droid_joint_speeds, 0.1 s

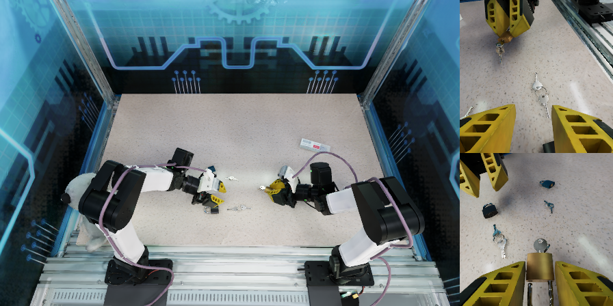R joints 12 92 20 29 -51 -25, 261 -116 57, 29 86 -43, 91 -39 -17, 24. L joints -22 99 41 -6 60 64, 234 56 70, -12 -88 -46, -99 16 -5, 32. Camera -166 19 938, 55 1 -83, 1 -100 -1

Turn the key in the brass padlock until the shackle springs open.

[-0.22, 0.16, -0.19, 0.21, -0.14, -0.30, 0.81, 0.29, -0.37, -0.67, 0.30, 0.04, -0.27, 0.67]
